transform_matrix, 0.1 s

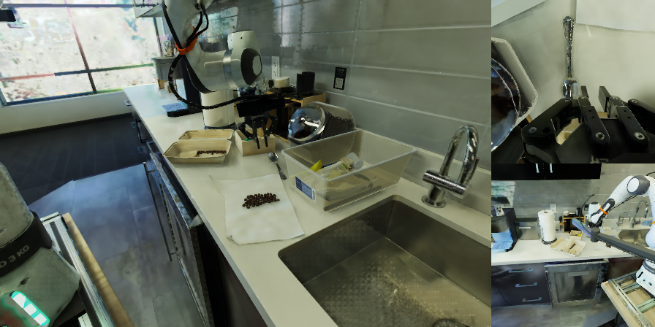R 659 97 85, 15 -5 -99, -78 61 -15, 24. Camera 82 -434 418, 61 65 -46, 71 -70 -5
matrix: -0.611 -0.776 0.153 0.659 -0.790 0.611 -0.055 0.097 -0.051 -0.155 -0.987 0.085; gripper: 0.024

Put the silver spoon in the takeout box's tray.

matrix: -0.585 -0.801 0.125 0.666 -0.811 0.581 -0.068 0.074 -0.018 -0.141 -0.990 0.081
